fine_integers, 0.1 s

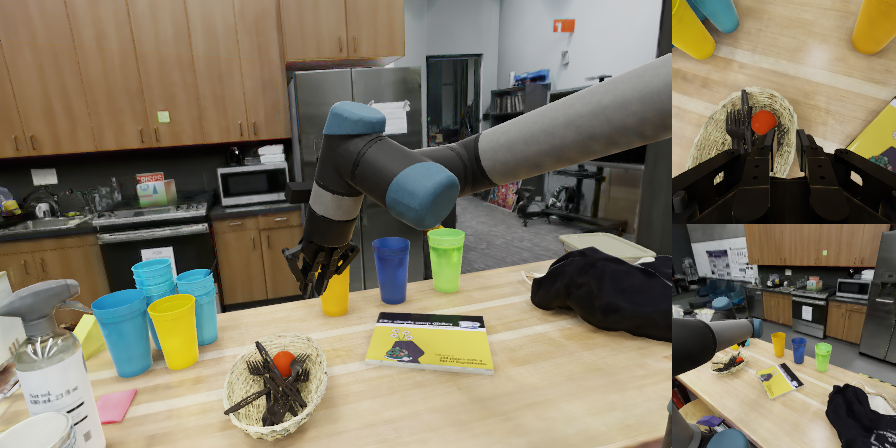R 388 351 178, 36 20 -91, 26 -96 -11, 19. Camera -202 454 433, 94 -24 -25, -27 -96 -8
38818,35070,17780,-28988,-3441,-5885,1933

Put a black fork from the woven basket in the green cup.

31781,36750,15907,-28919,-2995,-4973,1949
